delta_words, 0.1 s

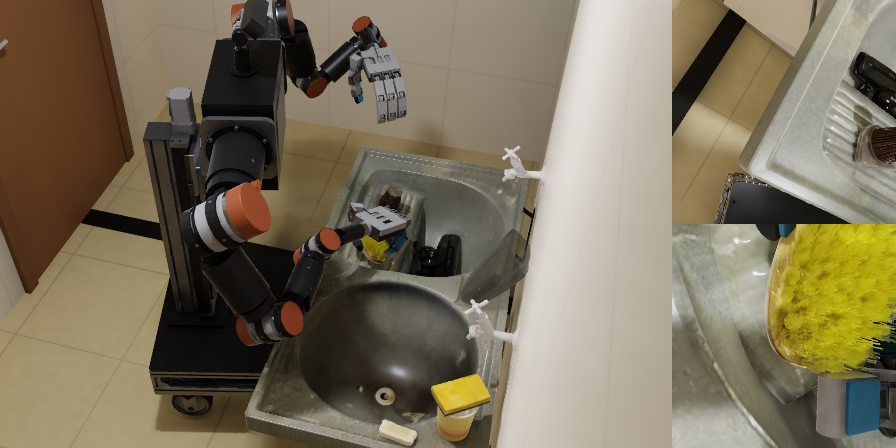R 103 1718 1725, -18 97 -14, -96 -21 -17, 30, tips -99 -60 140, -108 -124 141, -78 -135 136, -30 -111 100. L 111 1557 2209, 1 100 -1, 70 -1 -71, 99, tips -103 48 144, -132 166 143, -102 181 142, -71 192 139. Base. Head 0 43. Camera 1720, 0 69 73, 100 0 0

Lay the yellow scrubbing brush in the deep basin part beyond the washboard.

R right 36 up 9 near 11 tipnear 4 ccw 5 tipright 3 close 5t500500500i500499500m500500500r500500500 L right 0 close 1t500500500i499501500 B500500500 E500499
